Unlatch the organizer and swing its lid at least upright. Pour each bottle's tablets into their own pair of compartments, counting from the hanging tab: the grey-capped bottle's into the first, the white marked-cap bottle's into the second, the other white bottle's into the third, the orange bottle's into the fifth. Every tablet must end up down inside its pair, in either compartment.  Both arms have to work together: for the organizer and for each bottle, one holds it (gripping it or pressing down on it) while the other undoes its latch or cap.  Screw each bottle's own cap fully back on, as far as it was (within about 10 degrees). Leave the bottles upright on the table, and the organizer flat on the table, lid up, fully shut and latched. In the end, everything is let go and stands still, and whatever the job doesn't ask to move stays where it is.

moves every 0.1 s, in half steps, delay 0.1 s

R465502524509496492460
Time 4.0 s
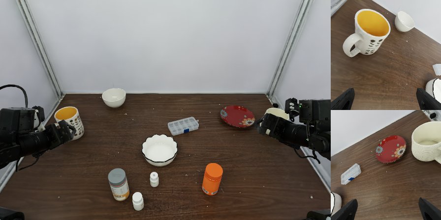C540 R588626380484559579591541488089 L413629374513560579589457518089

R431502546520492483460
R393516557521484478463
R380518561522482477487
R385514561524484478492
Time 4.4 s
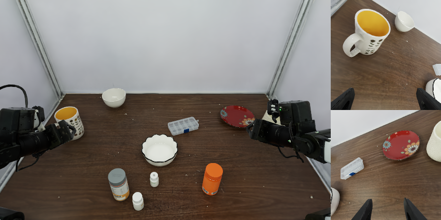C540 R573633384480561577595532500038 L413629374513560579589457518089

R385508564526484479500
R380498568528480479500
R374486576533478479500
R367478578534476481500
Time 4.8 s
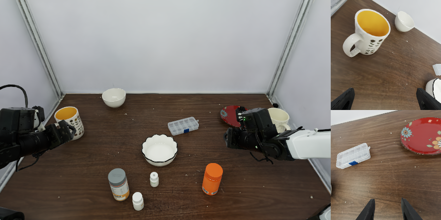C540 R558644387478563574597521511037 L413629374513560579589457518089

R367482575532476481500
R362482575530476483500
R358482574532474484500
R389502569527480487500
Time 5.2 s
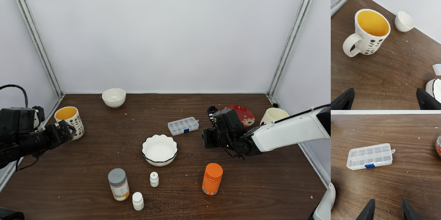C540 R536650397473561575596507528037 L413629374513560579589457518089

R423528563522488491500
R460530550515496494500
R473520543512498497500
R478486536516500502500
